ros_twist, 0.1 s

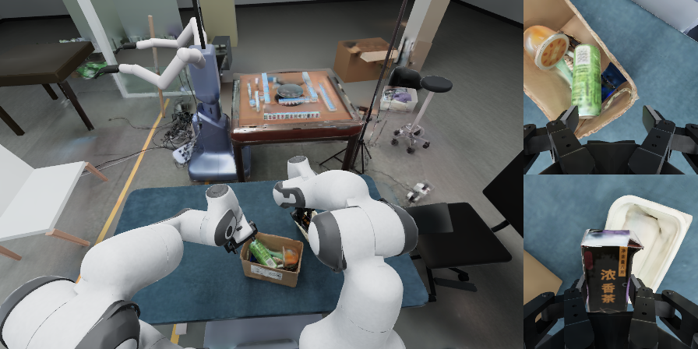R 512 -240 131, -21 -15 -97, 58 -82 0, 43. L 367 30 204, -5 -16 -99, -55 83 -11, 72. Camera -89 -46 1090, 68 -1 -73, -5 -100 -3

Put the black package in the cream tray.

right_twist: {linear: {x: 0.031, y: -0.110, z: -0.089}, angular: {x: 0.00, y: 0.00, z: -0.53}}
right_gripper: {position: 0.003}
left_twist: {linear: {x: 0.022, y: -0.069, z: -0.026}, angular: {x: 0.01, y: -0.02, z: -0.09}}
left_gripper: {position: 0.072}
